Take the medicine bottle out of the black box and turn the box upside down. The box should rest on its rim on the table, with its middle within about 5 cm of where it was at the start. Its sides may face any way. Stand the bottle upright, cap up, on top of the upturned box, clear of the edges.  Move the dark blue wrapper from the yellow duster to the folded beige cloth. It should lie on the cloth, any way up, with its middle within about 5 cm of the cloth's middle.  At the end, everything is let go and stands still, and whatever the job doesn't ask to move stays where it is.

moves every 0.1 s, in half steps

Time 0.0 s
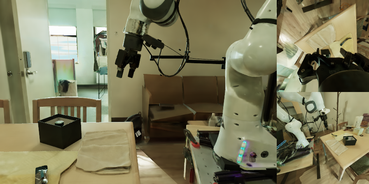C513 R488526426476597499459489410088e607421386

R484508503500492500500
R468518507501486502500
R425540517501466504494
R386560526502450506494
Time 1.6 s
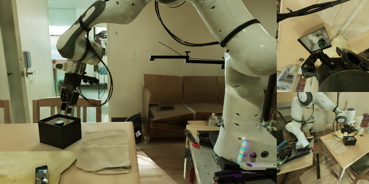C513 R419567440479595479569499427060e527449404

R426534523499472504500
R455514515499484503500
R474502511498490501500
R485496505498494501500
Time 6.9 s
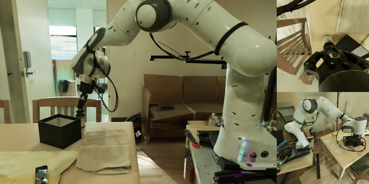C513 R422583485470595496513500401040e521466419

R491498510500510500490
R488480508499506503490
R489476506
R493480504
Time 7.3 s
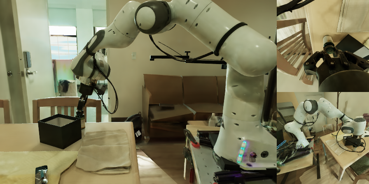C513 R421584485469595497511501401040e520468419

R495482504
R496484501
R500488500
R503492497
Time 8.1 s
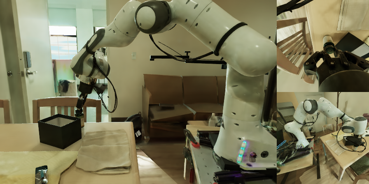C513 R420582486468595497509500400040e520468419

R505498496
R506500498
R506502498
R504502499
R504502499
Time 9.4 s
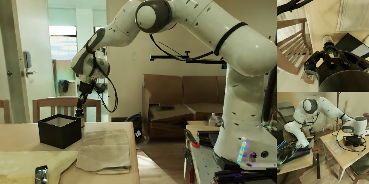C513 R420582485469595496510500400040e520467419

R501522502
R499526503
R496522506
R492518509
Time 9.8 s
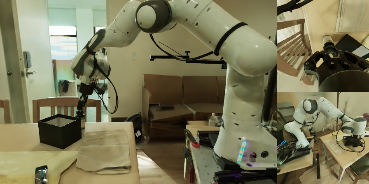C513 R421583484470595495510498400040e521467420

R491514511504500501521
R491514511504500501520
R491514511504500501520
R491514511504500501514
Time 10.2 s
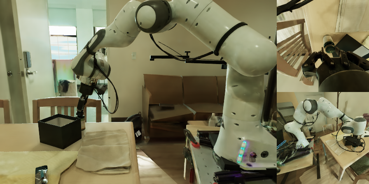C513 R421584485470595495510498400057e520467420

R491514511504500501506
R491510510
R492506507
R493502504
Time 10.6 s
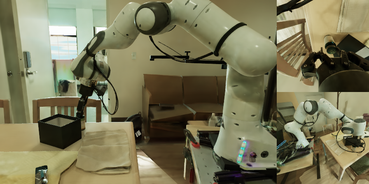C513 R421585485469595497510500400060e520469420

R495500504
hold
hold
hold
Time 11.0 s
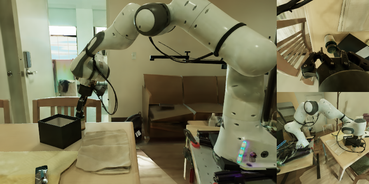C513 R420585486469595497510500400060e520470420

R504482501
R506466498
R508434493496504501505
R514404485494506502505
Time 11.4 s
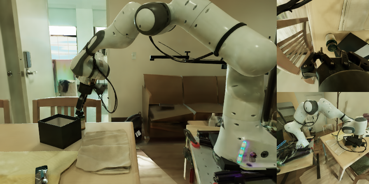C513 R419581488468595499509502400064e520468420

R526410459482524508500
R543426433471540514500
R556458405460558520494
R561480388454570526494
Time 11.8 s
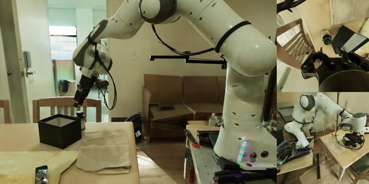C513 R420572483459591495488489401061e524459418

R566492383453574529492
R568494384455574528500
R566488397463564529494
R560482408475552532500
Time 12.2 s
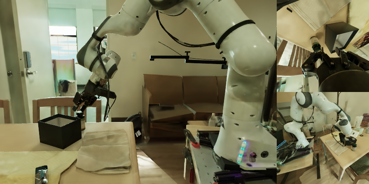C513 R425574469442582495457465417053e530451416

R549480426490536533500
R539478442500522530500
R529480461506512523500
R516480473519502525500
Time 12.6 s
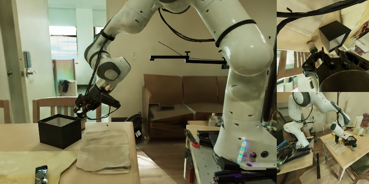C513 R428574462431572502452456424052e533448417

R506478479531494530500
R492476488548482534494
R485476499563472536494
R479474505574466536495
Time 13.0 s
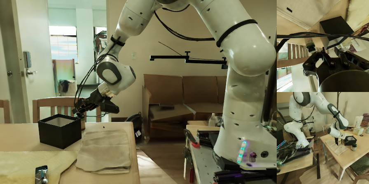C513 R425573461418557510466467412046e531448414

R476478510579464534500
R480484511568470527500
R486490509556476523500
R495492504537486515500e483510474
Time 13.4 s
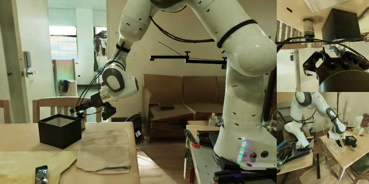C513 R421571463409540512484493402046e528450412

R500492500522492507500e487502475
R504492494513498502500
R503490490509500501500
R506490494507502502500
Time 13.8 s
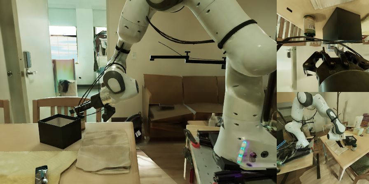C513 R421571463409539512487499401046e527452410

R508490497
R509492497
R507492496
R507490496
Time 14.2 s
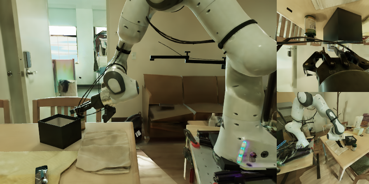C513 R421572463408538513486501401046e526451409

R505490496
R503490497
R501494497
hold
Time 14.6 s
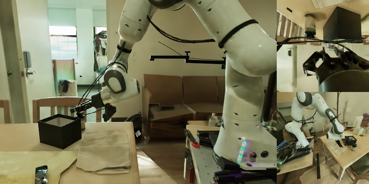C513 R422570463408537514486501401046e527450409

hold
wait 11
R491512503
R484522503
R472536505
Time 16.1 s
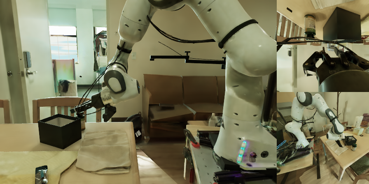C513 R422571463408538514486501401046e527451409

R462550507e452556484
R460554507e451562479
R462552507
R468544507498498501494
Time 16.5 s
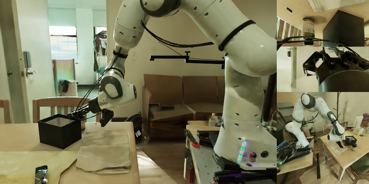C513 R418577462408538514486502401045e522457407

R473536509496500501494
R483522512e476534485
R487514513e482524485
R490508508496500501461
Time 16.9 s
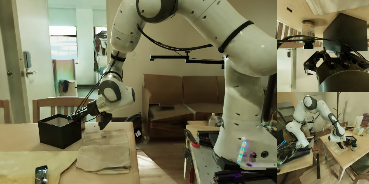C513 R416580463408538514486502401038e519460406

R491506503496500501461
R491504505496500501464
R494506506496500501473
R496506506498500501482
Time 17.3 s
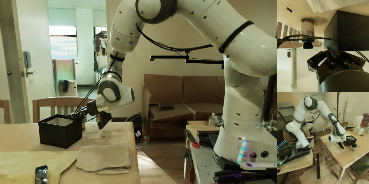C513 R415580464408537514486501401006e519461405

R499510503499500498491
R500510500
R500510500
R499510498
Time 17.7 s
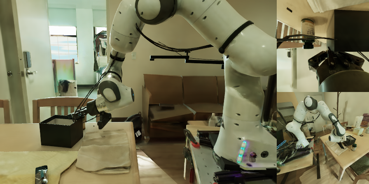C513 R415580464408537514486501401003e519461405

R499510498
R499510498
R499510498
R499510498
R501492497
R501472497
R497452492484502497497
R494434487469504496497
R485438475439508493497e533454510
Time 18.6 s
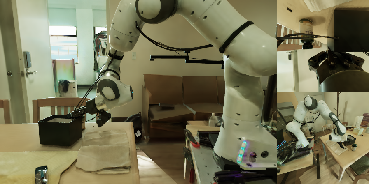C513 R414578463409540511484491402003e519460405

R478446467415512493497
R474458462398514492497
R474470467391516491497
R476476472389518489497
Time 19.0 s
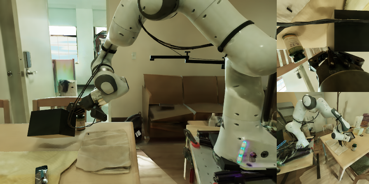C513 R410576457412547494477445420003e521459408

R474478473389520489497
R473484471390522487497
R473490465389522485497
R476496462389524483497
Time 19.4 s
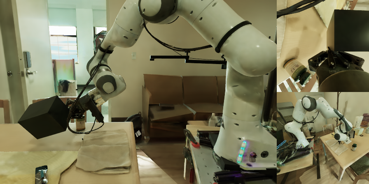C513 R408578453415547478462414465003e522461415

R479498463390524480497
R483500463391526478497
R486500465392528473497
R490502463393528471497
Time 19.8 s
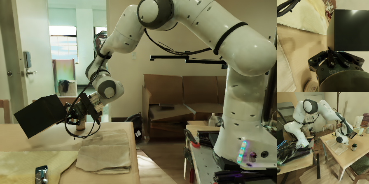C513 R407583447417544466448417520003e521466420

R493504462394528468497
R495506461394528467497
R498506463393528465497
R498504463395528464497
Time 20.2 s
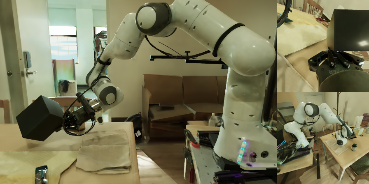C513 R408590440419540457442452566003e520472423

R499502465397526463497
R497494472416520471497
R495486479434516480497
R492476488459508491497
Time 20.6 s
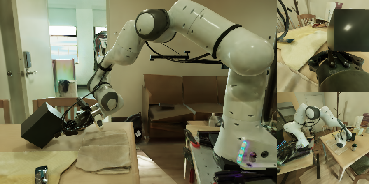C513 R409594437419535452447493584003e520476426

R492474490476502498497
R492472490487500500497
R495472491492498503497
R495472491495498504497e514490516
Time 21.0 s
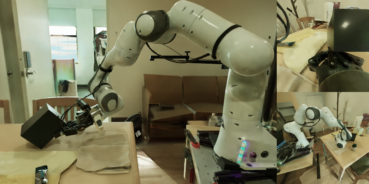C513 R409594436419533451448499585003e520477427

R496472493495498504497
R496474499
R498478505
R499484504
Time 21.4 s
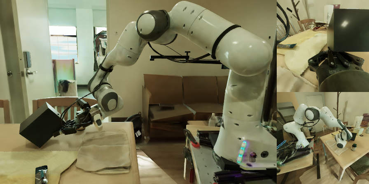C513 R408592436419531450448500585003e522477429

R500488500
R501492497
R503494497
R504498499
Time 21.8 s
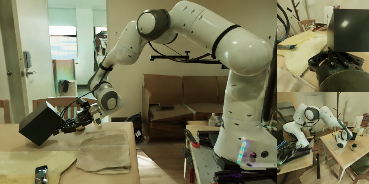C513 R407590436419530450447499585003e522476429

R506502498
R506502498
R505502496
R503500497
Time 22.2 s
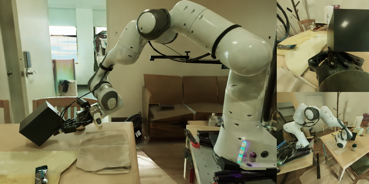C513 R408590436419531450448500585003e522476429

hold
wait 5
R500508500
R500514500
R502520499
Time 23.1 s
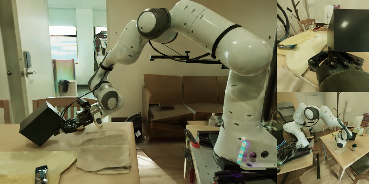C513 R408590435419531450448500585003e522476429

R501526497
R500530500
R498532501
R496528501
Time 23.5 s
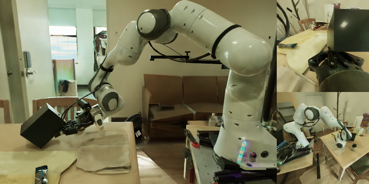C513 R410593435420532450447501585003e522476429

R493522504
R491516505501500504517
R491514505501500504517
R491514505501500504515
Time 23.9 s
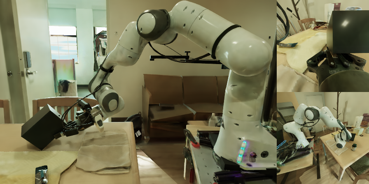C513 R410593434420532450447501585017e522477429

R491514505501500504507
R491514505
R491512505
R492508503
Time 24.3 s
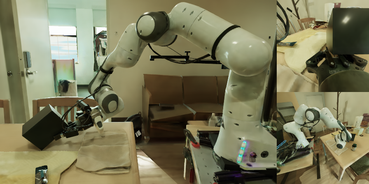C513 R409595435419532450447500585020e521478430

R494502502
R498498501
R500494500
R500494500
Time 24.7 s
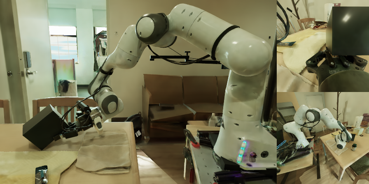C513 R408595435419531450447500585020e521480430

R515502507504500494506
R529510516507500489506
R550518528514500478513
R567526534517500469509
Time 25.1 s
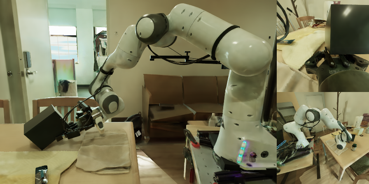C513 R411598438420535452448498585032e521479429

R582526536521498463515
R588522536520498459509
R587516534519498462512
R589512531516500465506
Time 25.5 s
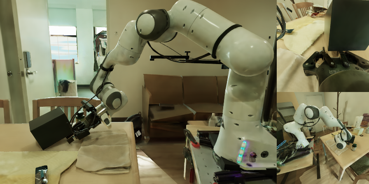C513 R420603445427552456447498585047e521475428

R586506528510500473505
R583500527506500481500
R580486525504500486500
R578474524501500489500
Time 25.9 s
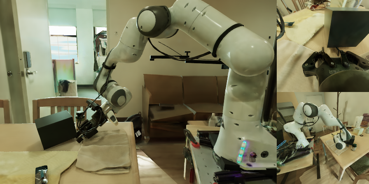C513 R429605451430559459447498585050e523471427

R569436529497504492512
R560402534494508494512
R545380563486528490521
R532370588479544488512
